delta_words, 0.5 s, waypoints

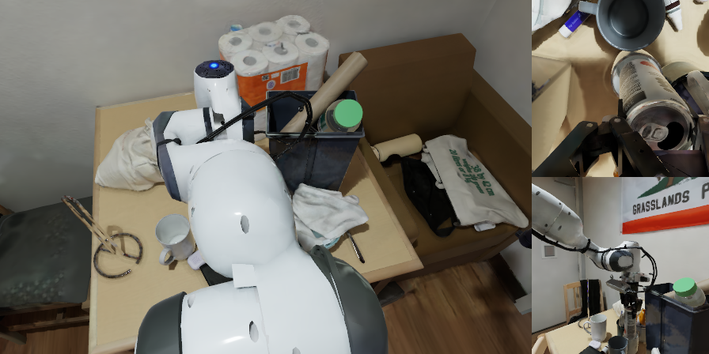R -97 729 506, -1 100 0, -98 -1 -18, 49. Camera 919, 0 82 57, 100 0 0

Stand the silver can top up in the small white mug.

R right 2 down 53 away 4 tipaway 0 close 1
